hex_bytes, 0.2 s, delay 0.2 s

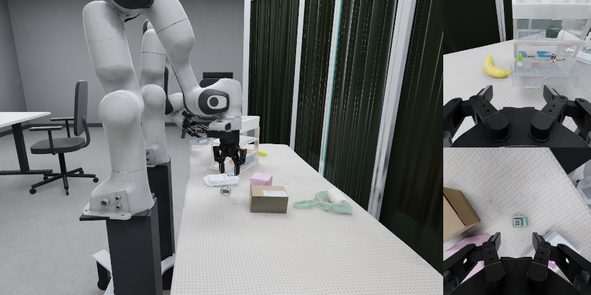R 29 349 972, 0 100 -9, -82 5 57, 54. L -85 336 1507, 76 41 -51, -56 0 -83, 85. Camera 440, 0 26 97, 100 0 0

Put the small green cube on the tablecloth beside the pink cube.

8097FE7B88008008005D8800800800800800800005
